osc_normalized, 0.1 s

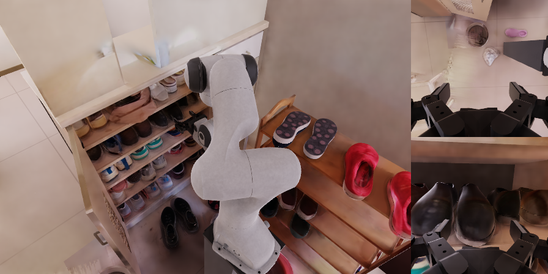R 611 -580 -80, 99 -11 -7, -11 -99 0, 85. L 337 305 314, 1 -1 -100, -100 2 -1, 85. Camera -192 0 862, 49 -45 -75, -68 -74 0

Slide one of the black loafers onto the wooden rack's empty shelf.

[0.050, -0.001, -0.001, 0.003, 0.004, 0.005, -1.00, 0.000, 0.000, 0.000, 0.000, 0.000, 0.000, -1.00]
